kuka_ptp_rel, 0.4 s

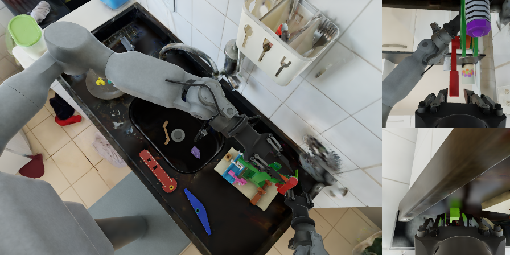R joints 23 40 -119 60 -72 -26 24, 659 -350 174, 72 47 -52, -54 84 0, 36. L joints -22 -70 63 -80 105 -9 -24, 527 -259 489, 9 -95 -30, 100 9 1, 33. Camera 293 -157 1080, 23 25 -94, 73 -68 0

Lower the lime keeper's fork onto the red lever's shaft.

R: PTP_REL {A1 -2.09, A2 -0.30, A3 3.87, A4 -1.09, A5 -2.19, A6 1.46, A7 -0.26}
R: GRIP(35.6)
L: GRIP(33.8)
